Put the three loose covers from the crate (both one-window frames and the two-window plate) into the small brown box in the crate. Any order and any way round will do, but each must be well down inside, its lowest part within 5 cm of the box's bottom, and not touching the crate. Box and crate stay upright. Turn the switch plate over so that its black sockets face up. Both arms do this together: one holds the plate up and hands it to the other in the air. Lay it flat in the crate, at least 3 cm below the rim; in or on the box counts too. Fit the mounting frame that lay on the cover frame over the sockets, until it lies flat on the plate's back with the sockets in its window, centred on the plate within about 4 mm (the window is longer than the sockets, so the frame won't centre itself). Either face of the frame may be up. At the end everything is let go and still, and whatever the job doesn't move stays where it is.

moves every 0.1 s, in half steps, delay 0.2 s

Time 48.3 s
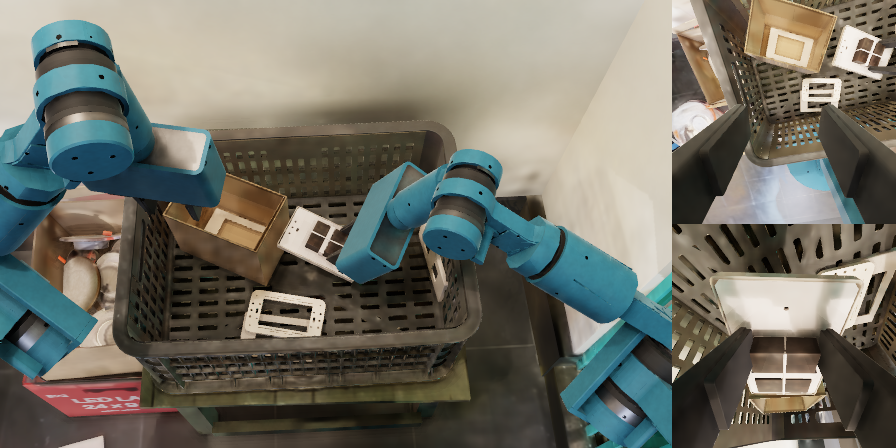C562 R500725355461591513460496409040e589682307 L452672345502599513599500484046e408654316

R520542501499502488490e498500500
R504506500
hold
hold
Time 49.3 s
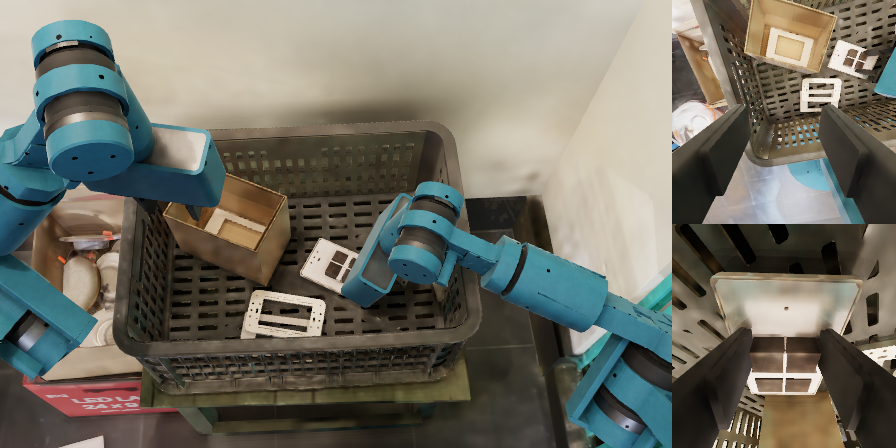C562 R506742355474596512456499410040e588683306 L452672345502599513599500484046e408654316

R500508498
R500504500500500500515
R500502500500500500515
R500500500500500500508
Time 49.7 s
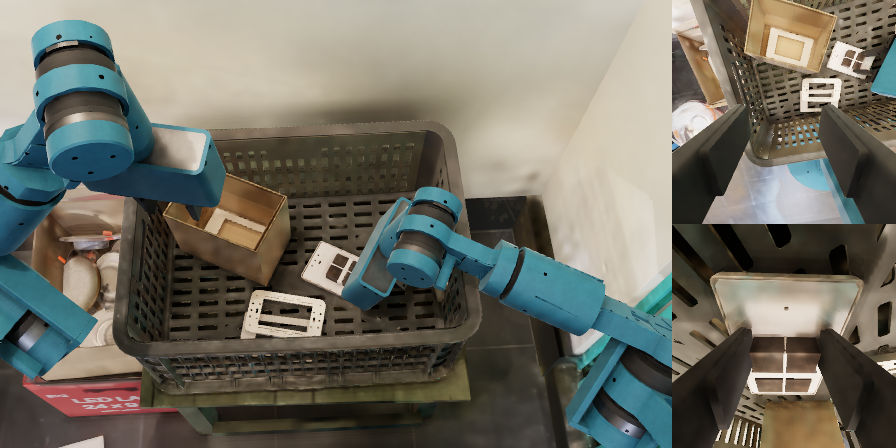C562 R506744355474596512456499410047e588684305 L452672345502599513599500484046e408654316

hold
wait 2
R500486500
R500472500
R500440502
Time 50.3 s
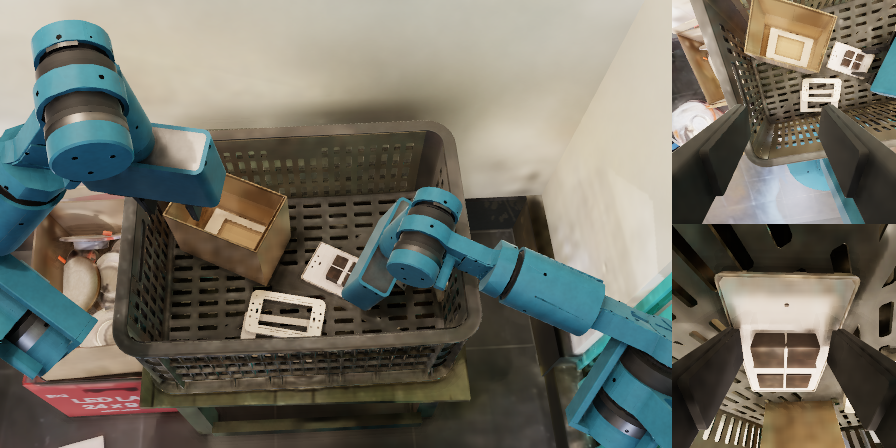C562 R506743354474596512456499410054e588683306 L452672345502599513599500484046e408654316

R500412500
R498444502
R498486502
hold
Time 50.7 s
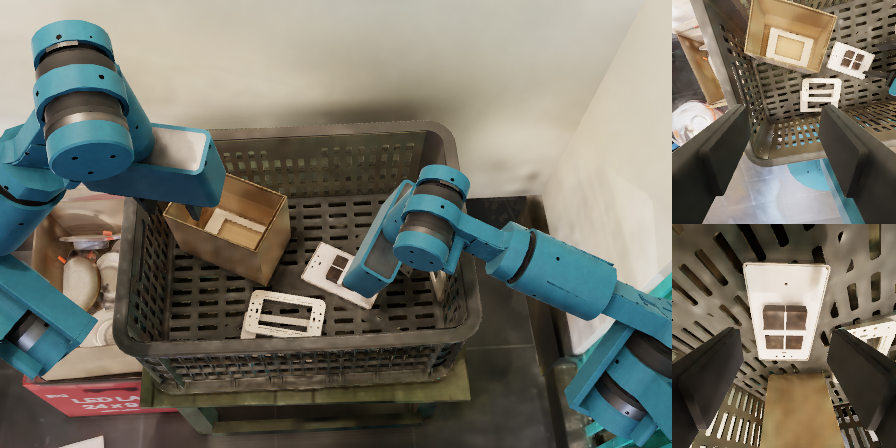C562 R506730355474596513456500410054e588679309 L452672345502599513599500484046e408654316

hold
R502492502e500500500
R510472505500494502500e504498502
R522446507498488506500e510498505
R534422510497484510500e514496507
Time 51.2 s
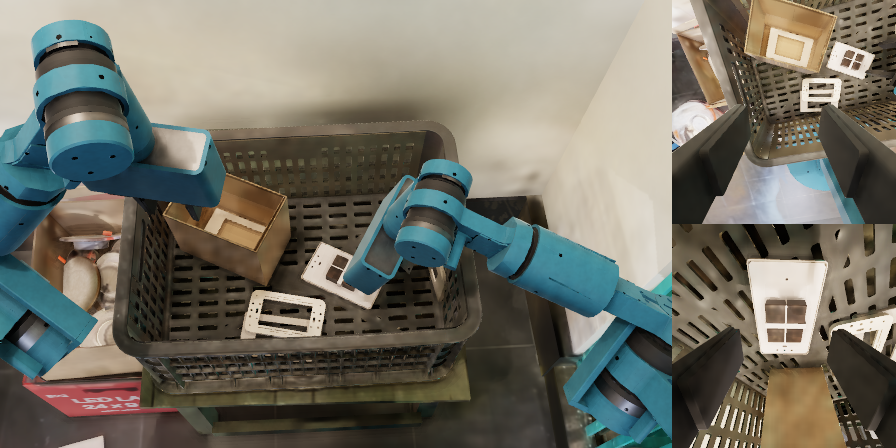C562 R507728355473596512458499409054e588678310 L452672345502599513599500484046e408654316

R544406510497478514500e516496507
R554400507499476516500e516496507
R562398503501474518500e516496507
R568402501503472518500e514496507
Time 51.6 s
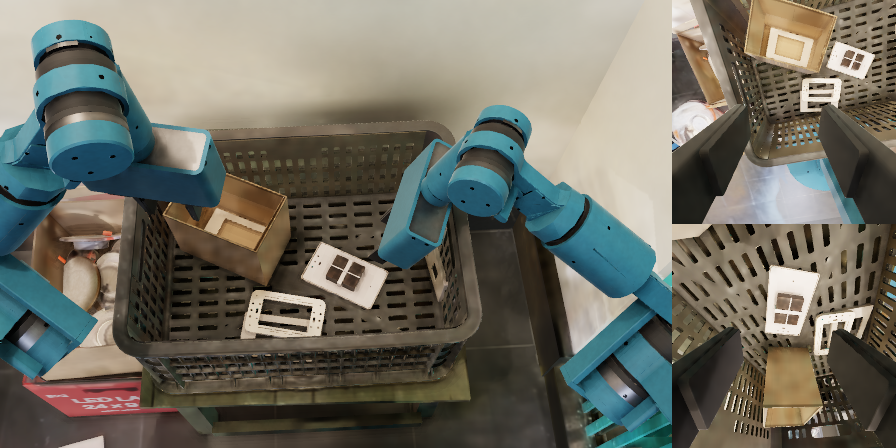C562 R516708356463593504474494404054e591678311 L452672345502599513599500484046e408654316

R570412498505472518500e512496507
R568424495507474518500e510498505
R560440495507480516500e508500502
R544458494507484512500e506500502
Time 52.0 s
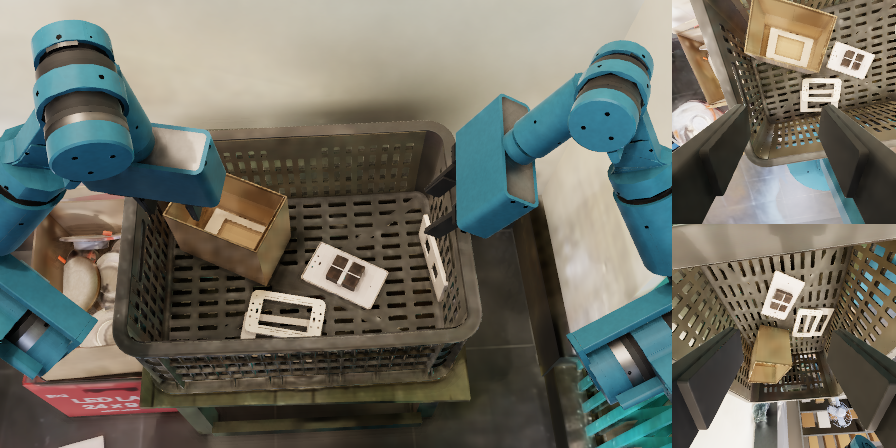C562 R532689355451587498497496400054e593677312 L452672345502599513599500484046e408654316

R526478497504492508500e504500500
R508492498e502500500
hold
hold
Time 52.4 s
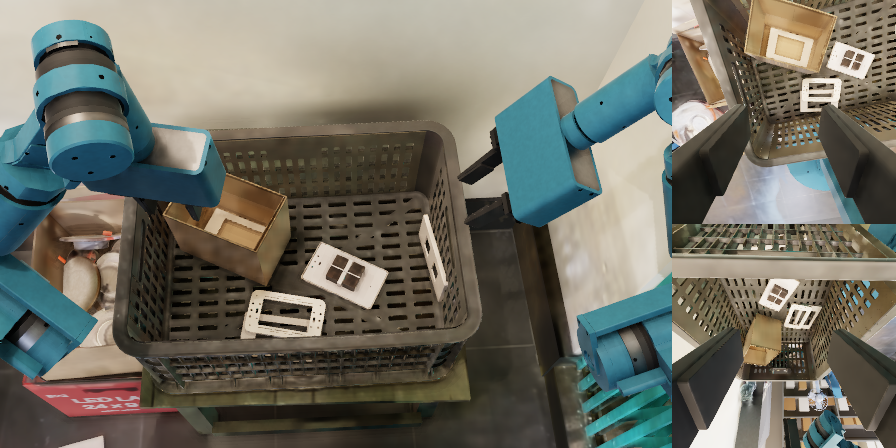C562 R538683355445584497505499400054e594677313 L452672345502599513599500484046e408655316

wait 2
L506516502e500510496
L526558507496498498500e509538486
L548610508494496496500e521572471
L562652503494494498500e528598455
